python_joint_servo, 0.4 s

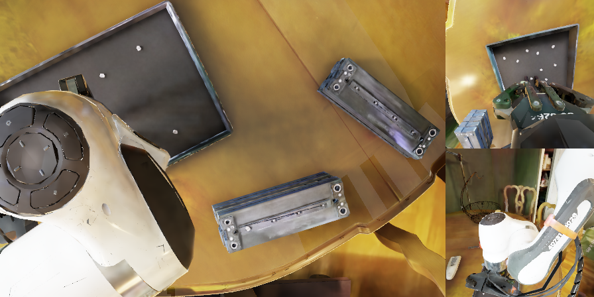R joints 20 40 7 -110 -11 149 108, 544 288 20, 0 -1 -100, 96 29 0, 22. Camera 583 223 681, -9 -15 -98, 2 -99 15
arm.servo_j([0.357, 0.693, 0.126, -1.914, -0.198, 2.599, 1.881])
arm.gripper.move(0.022)

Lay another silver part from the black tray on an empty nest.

arm.servo_j([0.357, 0.701, 0.126, -1.899, -0.198, 2.593, 1.881])
